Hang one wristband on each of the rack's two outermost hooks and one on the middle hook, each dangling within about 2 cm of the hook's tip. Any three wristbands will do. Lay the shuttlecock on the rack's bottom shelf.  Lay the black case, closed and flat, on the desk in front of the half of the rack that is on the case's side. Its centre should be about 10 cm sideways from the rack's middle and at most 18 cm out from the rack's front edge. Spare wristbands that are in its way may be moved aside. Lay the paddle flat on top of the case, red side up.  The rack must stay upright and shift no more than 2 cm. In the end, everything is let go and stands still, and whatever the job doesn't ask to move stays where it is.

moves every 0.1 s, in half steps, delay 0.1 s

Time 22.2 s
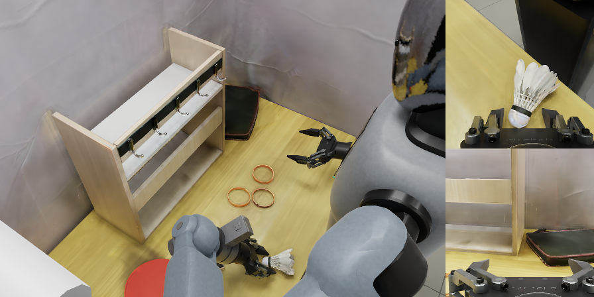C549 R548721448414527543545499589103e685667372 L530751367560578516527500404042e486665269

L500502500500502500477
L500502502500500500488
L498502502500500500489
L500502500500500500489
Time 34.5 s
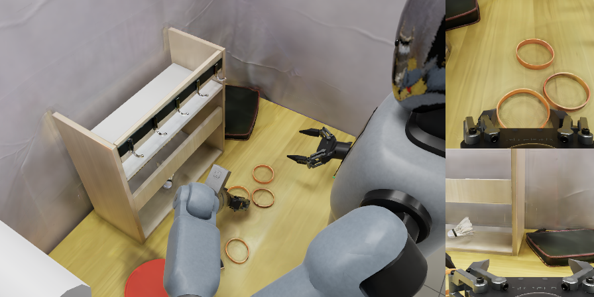C549 R548721448414527543545499589103e685667372 L510749421535574558585501447070e483678288

L493452488516492505490
L501474492510494503490
L508492497
L506498500
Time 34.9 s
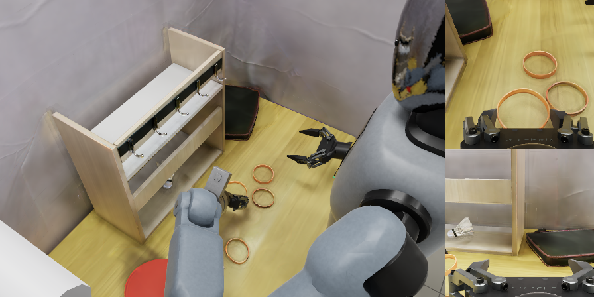C549 R548721448414527543545499589103e685667372 L508742419530570564587507451070e485676281

L504498500
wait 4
L492484494510494503490
L483470485520488505490
L480460475526484508490
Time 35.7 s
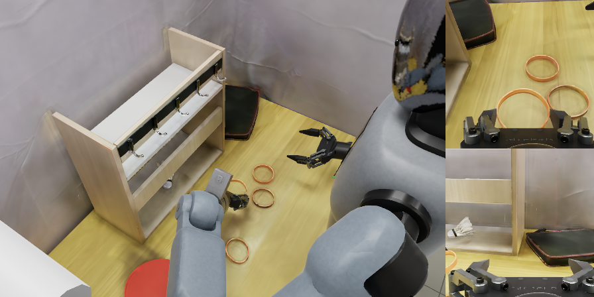C549 R548721448414527543545499589103e685667372 L506740419527567569588511455070e487675277

L482452475530482508490
L482450473530482508490
L480450471528482508490
L478448471527482510490
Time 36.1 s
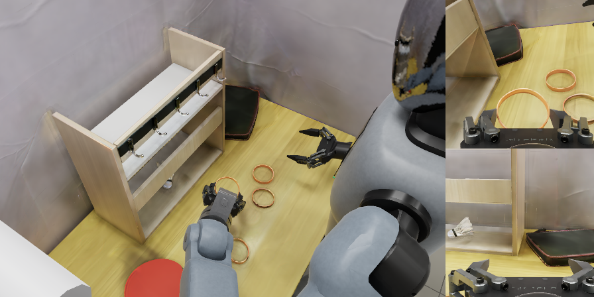C549 R548721448414527543545499589103e685667372 L501730414512552585593525471070e494668262

L476448470529482510490
L476446470530484508490
L472448470528482508490
L470446470527482510490
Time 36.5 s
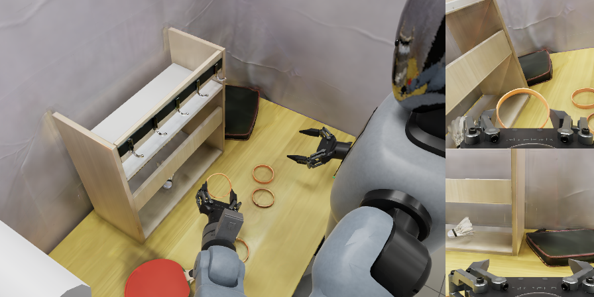C549 R548721448414527543545499589103e685667372 L494718408497532595593535491070e499660253

L472444468527482510490
L468444468528482508490
L470442468528482508490e519488483
L466442466527482510490e517494485
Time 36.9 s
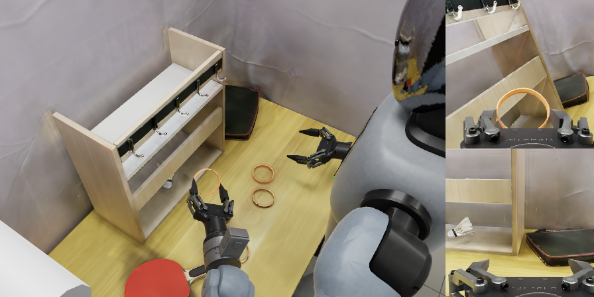C549 R548721448414527543545499589103e685667372 L487705402482510598590542513070e502655248

L464438464530482508490
L460436463528482508490
L456436463527480510490
L456432463527480510490
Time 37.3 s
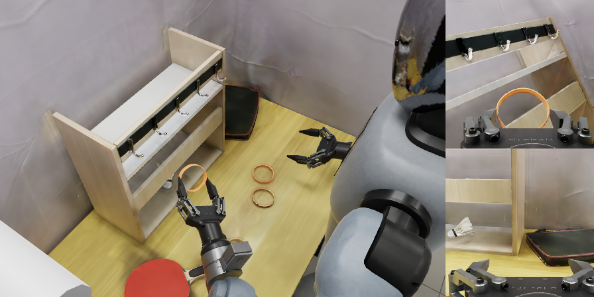C549 R548721448414527543545499589103e685667372 L479690395468488594584542534070e504653246

L456432463527482510490
L454428463529482510490
L452426463529480510490e512524499
L456432465526482508490
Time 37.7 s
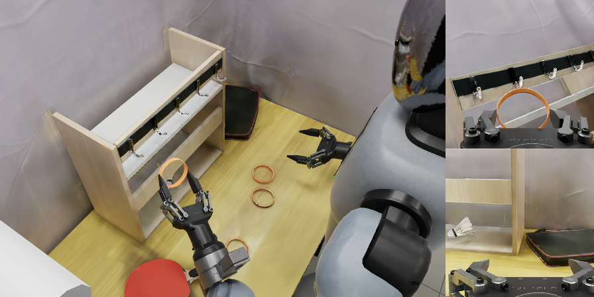C549 R548721448414527543545499589103e685667372 L469675387457466583575538554070e505655246

L458436467524484508490
L477464483514492505490
L494490496
hold
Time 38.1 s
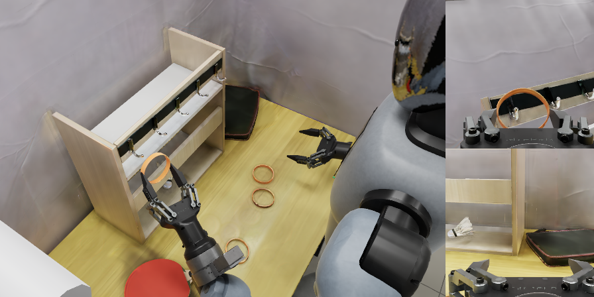C549 R548721448414527543545499589103e685667372 L463665382451454574568533565070e506658246

hold
L485498511
L473498520
L475496516
L479500515
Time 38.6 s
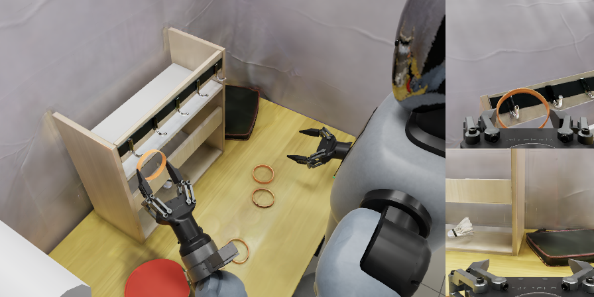C549 R548721448414527543545499589103e685667372 L460665384451454574568533565070e506660247

L481504515
L481504511
L485502509
L490506505
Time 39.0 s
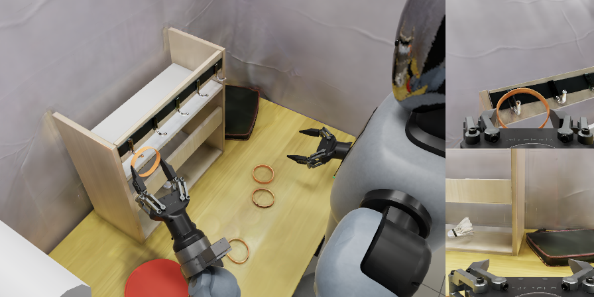C549 R548721448414527543545499589103e685667372 L456665387451454574568533565070e505664249

L494510502
L498512502
L500512502e510516501
L500512502e512516501
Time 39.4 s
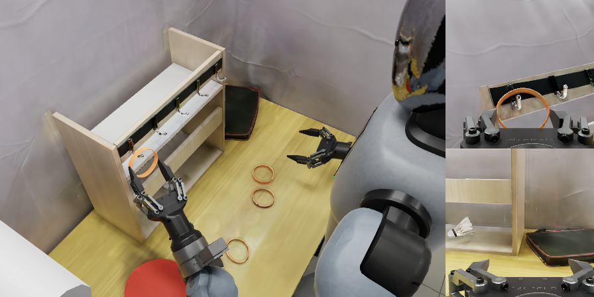C549 R548721448414527543545499589103e685667372 L455667387451453574568533566070e506665250

L498508500
hold
hold
hold
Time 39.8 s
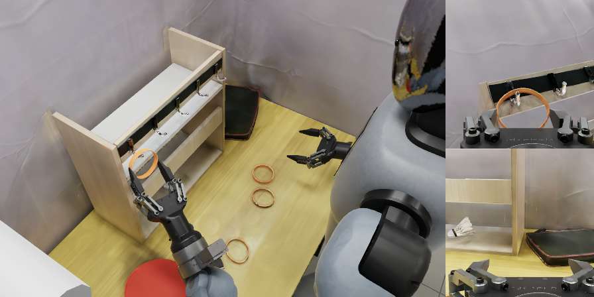C549 R548721448414527543545499589103e685667372 L455668387451453574568533566070e507667250

hold
L502502500500500500505
hold
Re523490552 L500502500500500500514
Re528488564 L500500498500500500514
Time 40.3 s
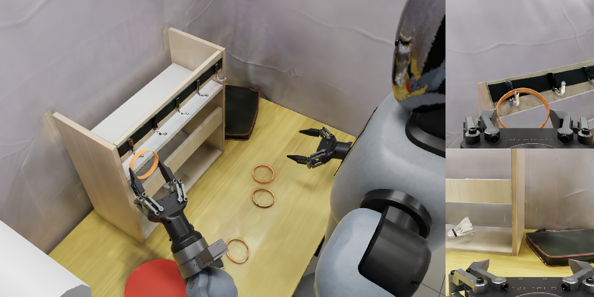C549 R548721448414527544545499589103e685667374 L455668387451454574568533565071e507667250

R499502492494488500500 L517510477500500500513
R500500498488480499500 L537520454500500500506
R504500506494486498500e524482568 L530518468
R502500504494484498500 L524522467496500494500
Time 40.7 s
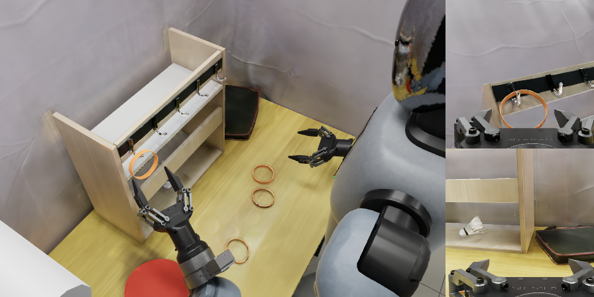C549 R548722447411529535537504593103e690665385 L459670382451453574568533566085e508663247

R500502500488476497500 L527526454497498492500
R502504506492480495500 L527530460497498492500e513468481
R500508506490478495493 L510536469493494482500e507466484
R498510500486472495493 L492542467488490471500
